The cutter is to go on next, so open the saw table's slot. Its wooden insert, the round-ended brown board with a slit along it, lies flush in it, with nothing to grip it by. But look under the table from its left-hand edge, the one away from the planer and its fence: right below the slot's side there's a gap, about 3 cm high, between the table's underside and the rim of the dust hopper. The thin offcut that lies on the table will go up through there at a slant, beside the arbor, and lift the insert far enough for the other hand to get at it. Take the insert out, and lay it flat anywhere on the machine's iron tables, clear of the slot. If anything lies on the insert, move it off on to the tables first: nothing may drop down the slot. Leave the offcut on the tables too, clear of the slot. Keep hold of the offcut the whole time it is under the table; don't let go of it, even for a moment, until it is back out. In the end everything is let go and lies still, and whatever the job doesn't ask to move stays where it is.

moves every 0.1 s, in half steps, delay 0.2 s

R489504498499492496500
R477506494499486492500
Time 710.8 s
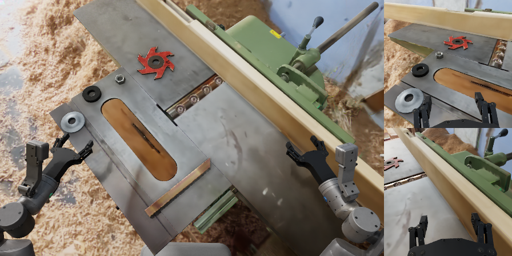C565 R583682326473528592596501527073e570707206 L421685328529528591596496471072e409701196

R455516487496472487500
R438522482493462481500
R432526481492458477494
R428526480492454477494e592464491
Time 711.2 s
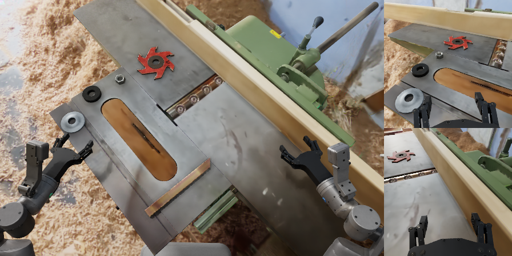C565 R575684324461533586590494544073e577705205 L421685328529528591596496471072e409701196

R428526480492454477493e599454497
R432532479491456473500
R427530478492454475495
R428524480494454477500
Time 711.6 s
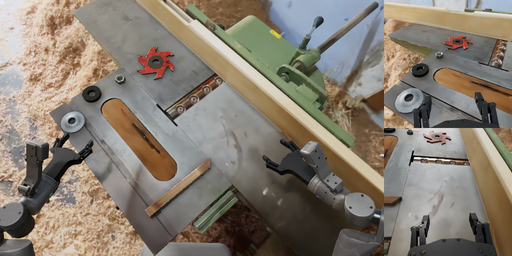C565 R559689320442546567569484571065e594697206 L421685328529528591596496471072e409701196

R430522481494454477495e577436548
R430522481494454477500e575426558
R436526480493454473495
R430522479494454475500
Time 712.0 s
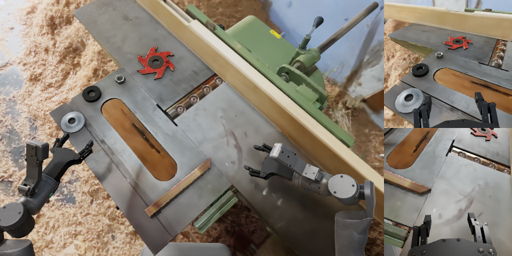C565 R544694315432558544539479590060e605688216 L421685328529528591596496471072e409701196

R428518484496454476495
R428518484496454476500e503450593
R426516484494454479500e504430599
R435518485496454476500
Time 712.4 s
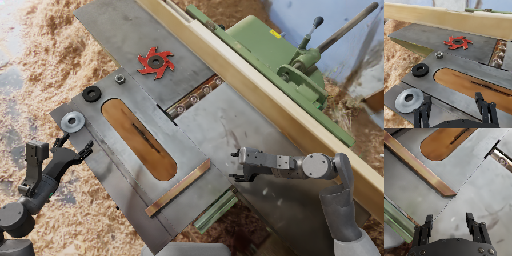C565 R527699310433573514499480598054e608676235 L421685328529528591596496471072e409701196

R437518484496454474500
R430516483494454477500e469406605
R433518487496454474500
R435520489498454474500
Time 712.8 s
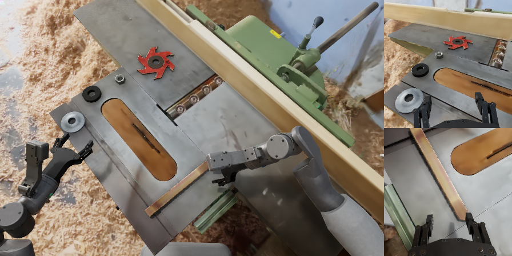C565 R515703305443581491468487594054e604663252 L421685328529528591596496471072e409701196

R439516486496458478500
R450514490499464480500
R467510495499476484500
R477506498500484488500e450450531
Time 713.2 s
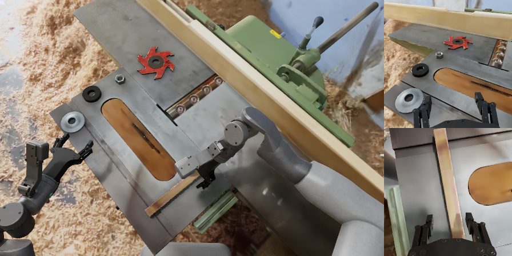C565 R502707302460588474441497580054e593648268 L421685328529528591596496471072e409701196

R490504502499492494500
hold
hold
hold
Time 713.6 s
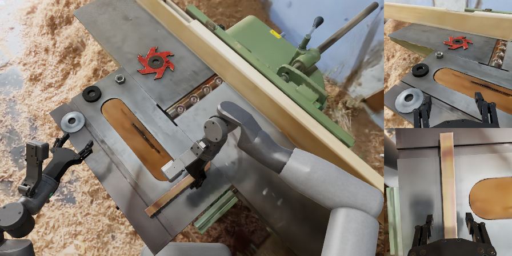C565 R499708302467590471435500576054e585641274 L421685328529528591596496471072e409701196

hold
R497512496
R495524495
R493540493
R493548493e489490506
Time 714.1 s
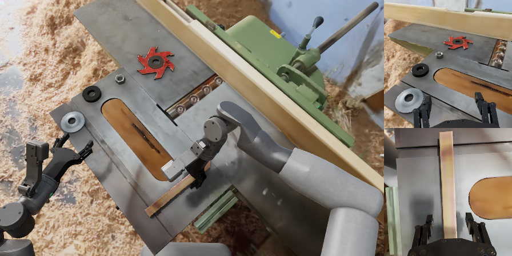C565 R499710302467590471435500576054e584640274 L421685328529528591596496471072e409701196

R495542493e489482506
R502530500
R500514502502500500460
R500506500502500500460
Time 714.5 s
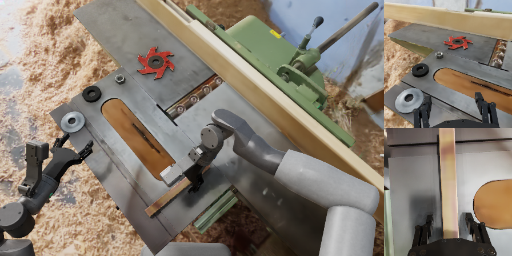C565 R498718301467590471435500576054e583640274 L421685328529528591596496471072e409701196

R500504498500500500460
R502502500500500500477
R502502500500500500477
R502502500500500500477
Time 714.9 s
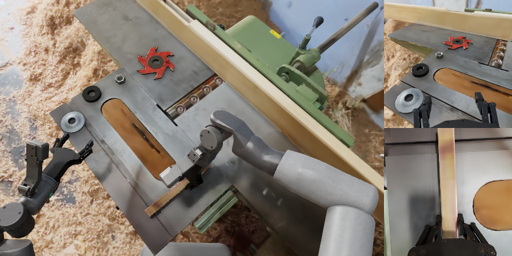C565 R497718301467590472435500576025e583640274 L421685328529528591596496471072e409701196

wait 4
R495486495 L508500499503504506500
R490468490 L516500497508510513500
R480444491504502501490 L534502494514520524493
R474428500509504505490e504446497 L543504493517524532493
R475436522520508513490e519446491 L547508492516526534491
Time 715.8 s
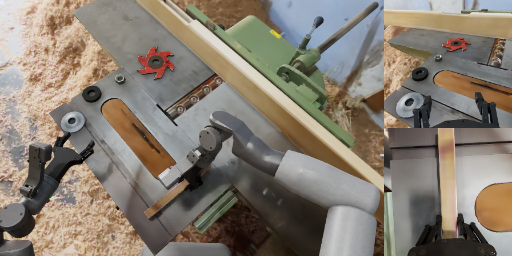C565 R496714299467590472435500576025e584637274 L424684328533524591593508464070e406699194

R485452545531512515490 L549510492518528533495
R491464554535516516490 L549508492518528533493
R488466561540518520490 L549510490518528535495
R488466563542518523490 L549506492520528535492
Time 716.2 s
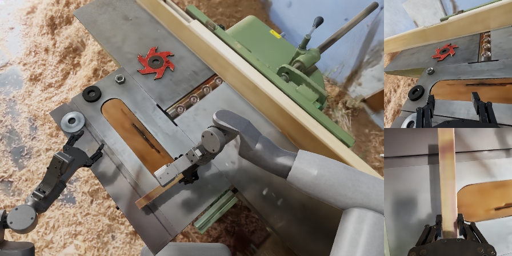C565 R492704306456590493443479579025e589632271 L434684326544521587579536451060e400694192

R490468562542518523490 L547508492518528533494
R490472561540518522490 L547506492518528535494
R488472559540516522490 L548504494520526535500
R488472559540518522490e522544484 L548502494520528535500
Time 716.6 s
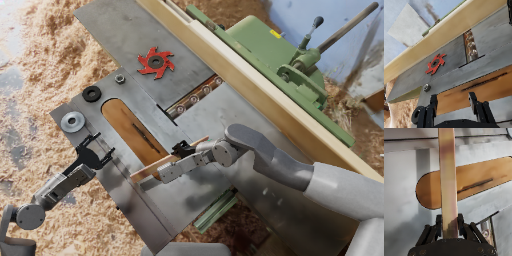C565 R490697323443576531462442572025e598635266 L445685324557522579552565445051e393688194

R490474559538518522490e516550487 L548502494520528535500
R489478553534516523490 L544500495519526531500
R492480548532514519490 L541500493517524530500
R494478539525512514490 L533506492512518522500
